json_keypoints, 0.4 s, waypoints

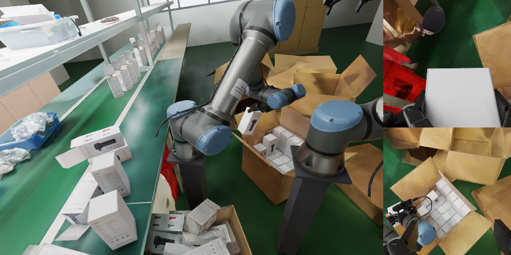R 376 -311 1176, 51 1 -86, 0 -100 -1, 88. L 471 -24 661, 38 65 -65, 54 -73 -42, 74. Camera -566 5 1314, 76 29 -59, 26 -96 -13
{"right": {"points": [315.7, -311.8, 1279.4, 376.7, -257.4, 1176.4, 376.3, -365.0, 1175.5]}, "left": {"points": [425.0, -102.1, 739.3, 496.1, -58.1, 641.2, 445.2, 10.9, 680.6]}}

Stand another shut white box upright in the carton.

{"left": {"points": [449.3, -168.3, 688.6, 523.4, -129.3, 590.5, 477.7, -56.7, 630.5]}}
